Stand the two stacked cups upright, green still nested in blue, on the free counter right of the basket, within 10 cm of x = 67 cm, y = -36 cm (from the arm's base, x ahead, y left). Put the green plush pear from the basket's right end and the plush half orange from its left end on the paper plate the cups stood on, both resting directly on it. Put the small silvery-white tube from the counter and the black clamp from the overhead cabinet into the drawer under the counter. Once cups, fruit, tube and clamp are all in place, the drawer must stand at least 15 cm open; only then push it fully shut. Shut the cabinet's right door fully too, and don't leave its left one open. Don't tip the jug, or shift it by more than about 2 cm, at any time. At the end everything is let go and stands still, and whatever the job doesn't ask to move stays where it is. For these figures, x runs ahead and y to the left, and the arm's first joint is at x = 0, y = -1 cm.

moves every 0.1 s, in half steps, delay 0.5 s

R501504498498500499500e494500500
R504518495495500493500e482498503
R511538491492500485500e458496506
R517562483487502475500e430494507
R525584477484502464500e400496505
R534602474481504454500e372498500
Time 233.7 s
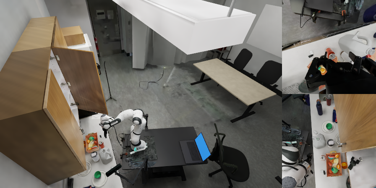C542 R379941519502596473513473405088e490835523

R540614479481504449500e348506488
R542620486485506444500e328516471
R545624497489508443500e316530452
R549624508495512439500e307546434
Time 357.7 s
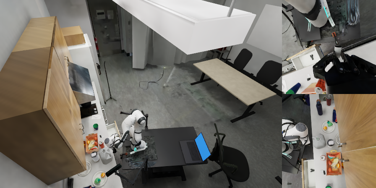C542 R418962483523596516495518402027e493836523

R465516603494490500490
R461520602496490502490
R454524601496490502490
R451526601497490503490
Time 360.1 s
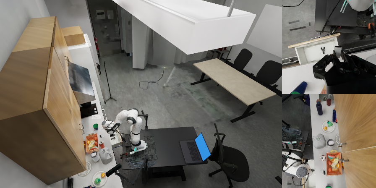C542 R396972542524597506515502401027e475835524

R492504512
R495504512
R498502509
R500502506
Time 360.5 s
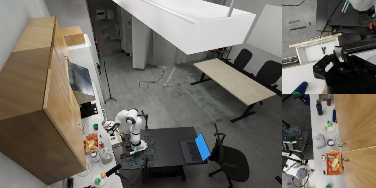C542 R396972544524597506516503401027e474835524

hold
hold
R503502500e500500500
R504508498496500499490e492500501
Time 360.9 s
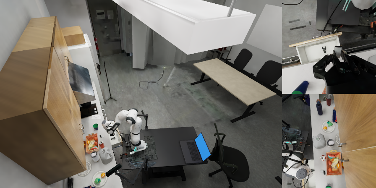C542 R395972545522597506515503401027e473835524

R504518498490500496490e476502500
R504532498483500493490e457504497
R503542497477500490490e437508496
R497550500474502490490e417512491
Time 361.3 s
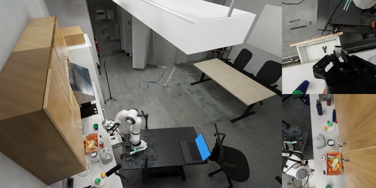C542 R395972546522597507516503401027e473835524

R489556506473502492490e401516485
R483560517474502493490e389524477
R479564532476502497490e381530472
R473562548480502501490e376538465
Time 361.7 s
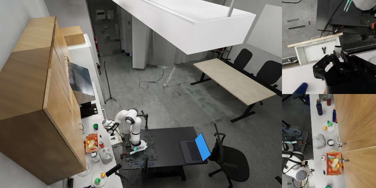C542 R396975546524597503516499401027e471835524

R467560562485502505490e375544454
R458554575492500509490e376552447
R455546588498498514490e380558440
R450536600505494518490e387562435
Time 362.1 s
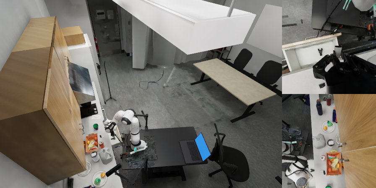C542 R397982548527596489515485402027e460837523

R444526606511492521490e395566432
R440514610518488521490e406566431
R439502609521486521490e416566432
R438492600524486521490e426564432
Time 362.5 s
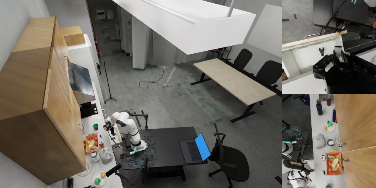C542 R395990557523595480514476404027e445842519

R440486589523486520490e438560437
R445482574522486517490e448554444
R453482557518488513490e460546452
R463488536513492509490e472534462
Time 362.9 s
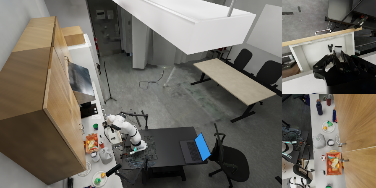C542 R389994574512598484519482404027e432849513

R473492516508494507490e481524473
R477496501503498505490
R481498494
R482498490
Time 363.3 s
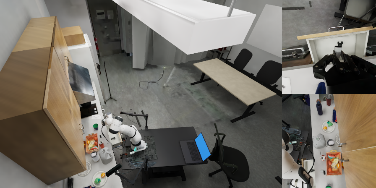C542 R383991588503600495527495404027e424856506

R482498490
R482498490
R485498490
R491498492
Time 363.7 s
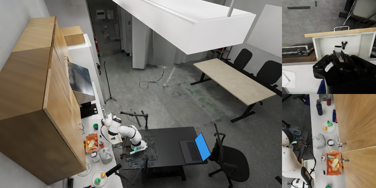C542 R381991592502600500530500405027e421859503

R497500495
hold
hold
R501530498
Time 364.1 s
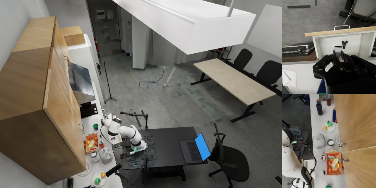C542 R379990592500600501530501405027e421860502

R501560498
R503570500
R503586505
R501594514
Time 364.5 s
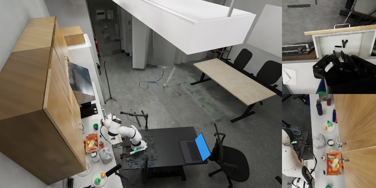C542 R378990591500600501530501405026e421860501

R497588516
R497592516
R495596514
R494588513
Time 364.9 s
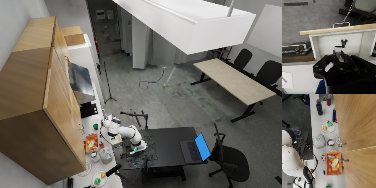C542 R379996589499600499530499405026e418863502

R495592514
R495590514
R492584515
R492562515
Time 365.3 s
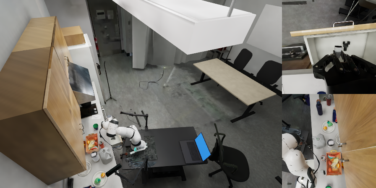C542 R379999589500600498530498405026e412871504

R492552515
R492544512
R491540511
R492538509
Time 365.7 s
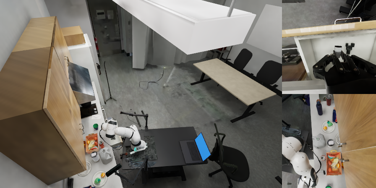C542 R380999589500600498530498405026e407879507

R492532509
R495528509
R495526509
R493524508
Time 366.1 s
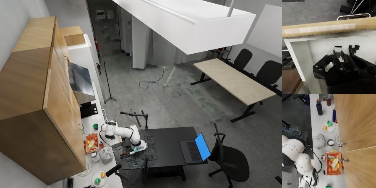C542 R380999590501600499530498405026e404885509

R493524508
R493520508
R493514508
R495508509
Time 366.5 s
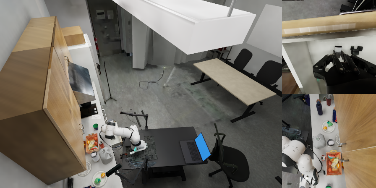C542 R380999590501600499530498405026e402889510

R493504508
R495504506
R496502505
hold
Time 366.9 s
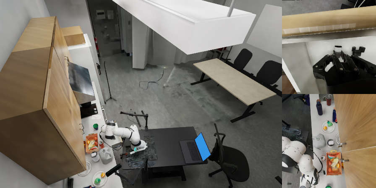C542 R379999590501600499530498405026e402891510

R497498497
R498496493
R498496493
R498496493
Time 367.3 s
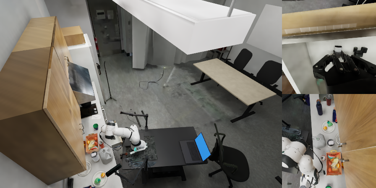C542 R379999591501600500530500405027e401891511

R500496494
R503496497
R504496498
R506496500
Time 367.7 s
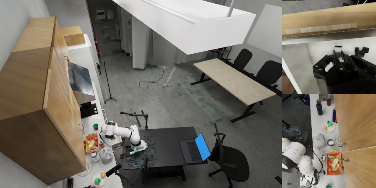C542 R379999592500600501530501405026e401891513

R506496500
R506496500
R503496500
R503498500
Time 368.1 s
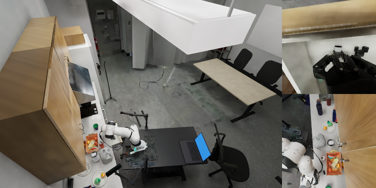C542 R378999591499600500530500405026e401891513

R502498501501500498514
R502498501501498498513
R502498501501498498513
R502498501501498498506
R502482501
R502464501
R503416500
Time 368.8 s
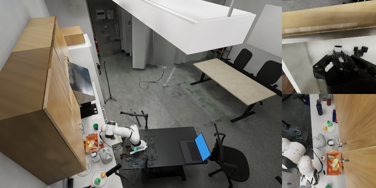C542 R379999591499600500530500404030e402890513

R501374496
R513346485489504498500
R528336471479506497500
R550364464467510495500
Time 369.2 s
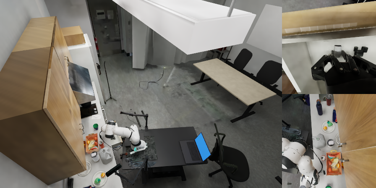C542 R379999591499600500530500405040e402889512

R567394463460510494500
R562432466463510494500
R549458474471508493500
R530474481478508494500
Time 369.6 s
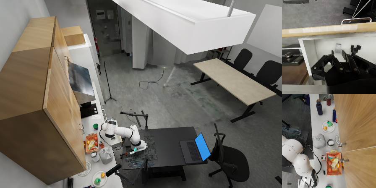C542 R379999594501600501532501405040e406880510

R519482485484506494500
R513484488487504494500
R511484491487504494500
R511482494488506495500
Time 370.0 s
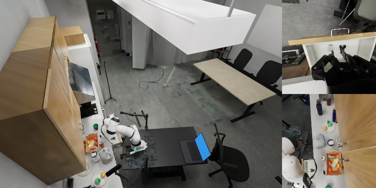C542 R388999591503599485530485406040e414867512

R511482496488506495500
R504482498490506496500
R498486499493504496500
R494488500494504498500
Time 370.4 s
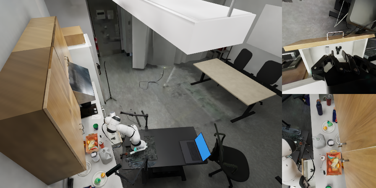C542 R393999589504597477528477407040e416865515

R492488501
R490490502
R490490502
R490490505
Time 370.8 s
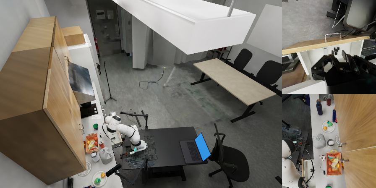C542 R395999589505596473527473408040e416864516

R493494505
R495496503
hold
hold
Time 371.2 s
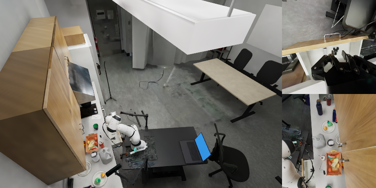C542 R396999588506596472527471408040e416864517

hold
hold
hold
hold
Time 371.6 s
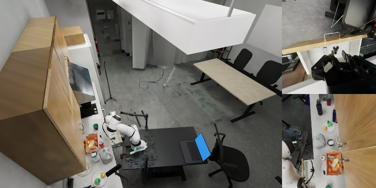C542 R394999589506595471526470408040e416864517

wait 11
R504504501500500500460
R509504502498500499460
R535506512487502497464
R561508522476502494474
R577510536468504494484
R584514547464504495494
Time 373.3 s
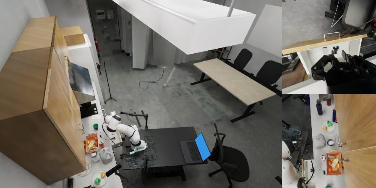C542 R394999589506595471525470408038e416864518

R582520549463504497500
R578526547463502497500
R560550537469500496500
R545572531476498497500
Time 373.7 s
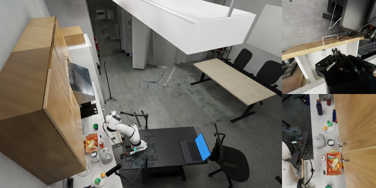C542 R400999588509593465523464410003e415866521

R533586523481498497500
R515598516486496498500
R501602511492496501500
R489606509495498503500
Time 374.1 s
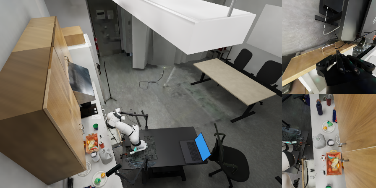C542 R414999594509585448518447417000e414872535

R468596503
R452586500500498506500
R430558495502500510500
R416534490504502511500
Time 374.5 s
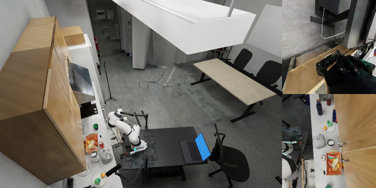C542 R421999597512579440516439422000e412882546

R403518484503510521500
R389510477501516533500
R372508470501520538500
R366504465500518543500
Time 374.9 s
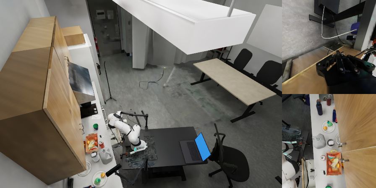C542 R419999594513577438516436425000e409892550

R364496463500518543500
R366490462500518543500
R370486463498518541500
R373484463498518541500
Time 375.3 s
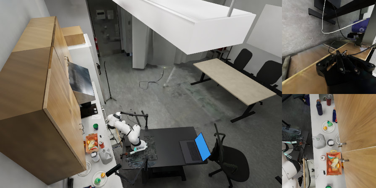C542 R410999591508577437519437425000e408894549

R379484465497520546500
R389484469497520546500
R409482476498520541500
R424480484499516534500
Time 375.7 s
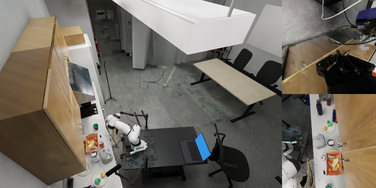C542 R395999586492576436523439424000e408894548

R437480487500514527500
R443480489501512523500
R448480492503510518500
R453480493502510515500
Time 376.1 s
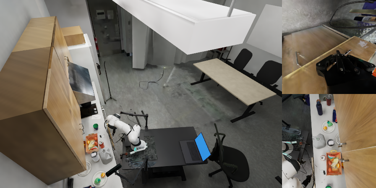C542 R380999580476572435528441424000e408893549

R454478494504508514500
R454478494504508511500
R454478494504506511500
R453478493504506511500
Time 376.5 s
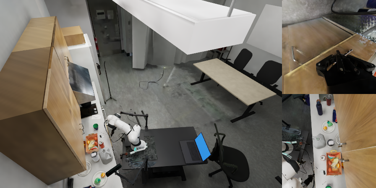C542 R374999578467568435531442424000e409893550

R454478494502506510500
R459478496502506510500
R463478497503506508500
R467478498503506508500
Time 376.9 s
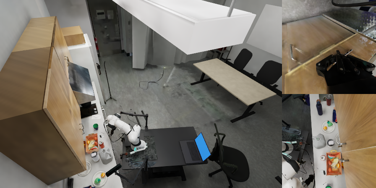C542 R371999576465568435531443424000e409893550

R469478499503506508500
R469478499503506508500
R470478500502506507500
R477478501502504507500
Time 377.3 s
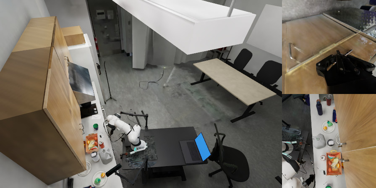C542 R369999576464567435531444424000e409893550

R480478501500504506500
R485478502500504506540
R489478504500504506540
R518472513499504507540
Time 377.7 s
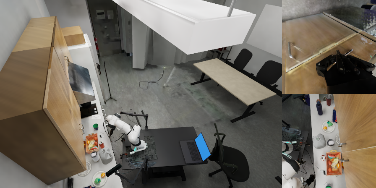C542 R368999575463568436531444423000e409893549

R544466517496502507540
R575442526495500506538
R603424535495500506528
R614394537496500505519
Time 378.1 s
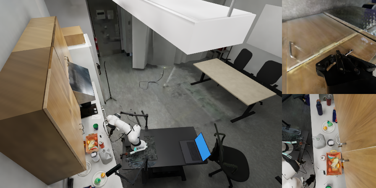C542 R367999576463568437530445422008e409892549

R617374534496498502510
R587400516
R558436501
R539474489
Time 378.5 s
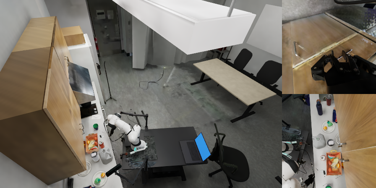C542 R371999580460568439530446421045e410889550

R534500482498494496500
R534512485498494496500
R526510491498494496500
R517506499
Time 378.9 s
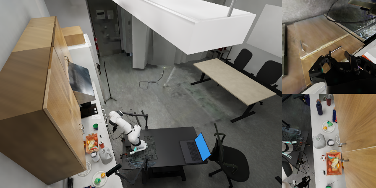C542 R383999586458567439530447421060e416879552

R507504504
R502504507
R502502507
R502504507
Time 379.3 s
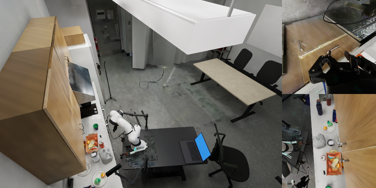C542 R386999584458566438531446422060e418876551

R500504506
R499504504
R497504503
R496504502
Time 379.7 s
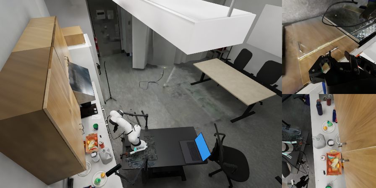C542 R387999584460566437531445422060e418876551

hold
hold
hold
hold
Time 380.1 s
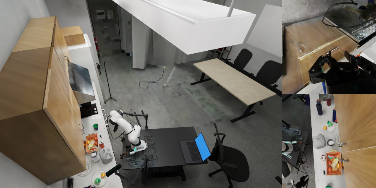C542 R387999584460566437531445422060e418876551

hold
hold
hold
hold
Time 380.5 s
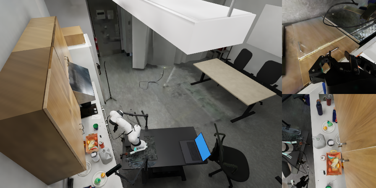C542 R387999585460567437532445423060e417877551

hold
hold
hold
hold
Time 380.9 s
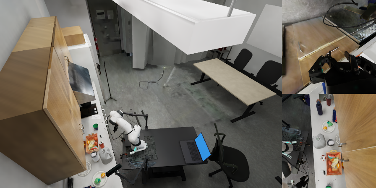C542 R387999585460567437532445422060e417877551

hold
hold
hold
hold
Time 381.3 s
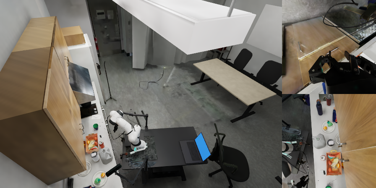C542 R387999585460567437532445422060e417877551

done
